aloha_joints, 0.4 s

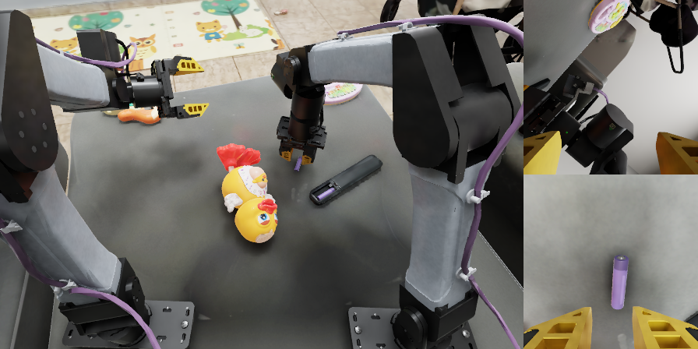R joints 26 121 89 -59 0 41, 349 -56 38, -2 -1 -100, -25 -97 1, 22. L joints 12 102 57 4 69 -92, 414 156 171, 46 -86 -24, 66 15 74, 59. Camera -70 26 551, 58 0 -81, 3 -100 2
[0.201, 1.777, 0.996, 0.065, 1.198, -1.604, 0.63, 0.462, 2.111, 1.555, -1.037, -0.001, 0.714, 0.24]

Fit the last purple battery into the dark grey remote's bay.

[0.201, 1.777, 0.996, 0.065, 1.198, -1.604, 0.64, 0.450, 2.117, 1.526, -0.994, -0.001, 0.746, 0.25]
